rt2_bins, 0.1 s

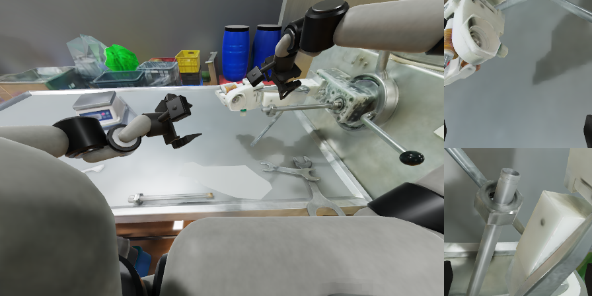R 563 -135 356, 40 -15 -90, 88 35 33, 89. L 419 145 318, 63 -69 -34, -70 -31 -64, 88. Base. Camera 64 59 566, 70 0 -72, -1 -100 0

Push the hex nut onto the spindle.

0 127 125 125 138 122 121 2 128 128 128 128 128 128 0 128 128 128
